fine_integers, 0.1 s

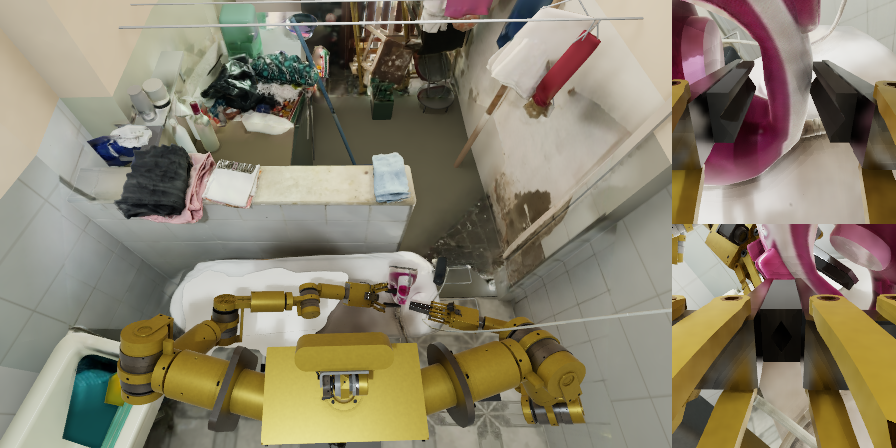R 266 -277 133, 31 94 -12, 79 -33 -51, 0. L 307 -228 96, 4 -88 -48, -91 16 -37, 37. Camera -116 15 1458, 48 -1 -87, -3 -100 0
26591,-27708,13251,-16876,-6249,-9895,0,30675,-22768,9563,12873,-19303,11792,3681

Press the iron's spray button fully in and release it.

25653,-27418,13035,-17128,-4858,-8884,57,30688,-22758,9565,12873,-19301,11792,0
